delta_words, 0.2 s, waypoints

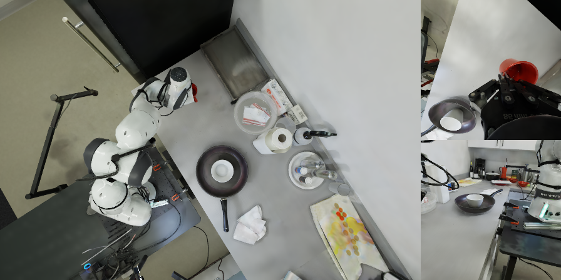R -125 1270 333, -2 100 -1, 45 2 89, 5. Camera 1433, 1 100 7, 100 -1 0

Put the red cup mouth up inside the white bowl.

R right 7 up 7 away 4 tipright 1 close 5
